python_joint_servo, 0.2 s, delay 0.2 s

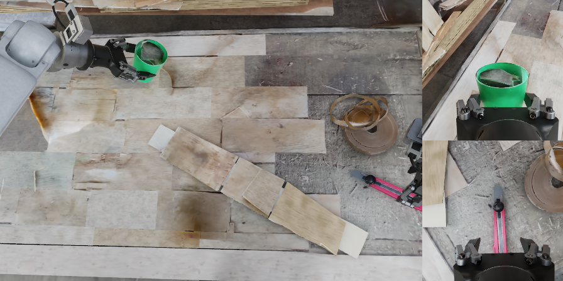R joints -98 -55 22 115 82 -21 -24, 331 -360 62, 0 0 -100, 87 -49 0, 73. L joints -15 -39 62 -61 -48 11 50, 648 234 72, 30 -60 -74, -92 -40 -6, 73. Camera 157 -2 857, 33 8 -94, 3 -100 -8
right.servo_j([-1.706, -0.963, 0.389, 2.013, 1.433, -0.360, -0.424])
right.gripper.move(0.073)
left.servo_j([-0.268, -0.674, 1.090, -1.073, -0.831, 0.194, 0.879])
left.gripper.move(0.073)

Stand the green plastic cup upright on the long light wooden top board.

left.servo_j([-0.088, -0.608, 0.999, -1.000, -1.032, -0.096, 0.873])
left.gripper.move(0.055)
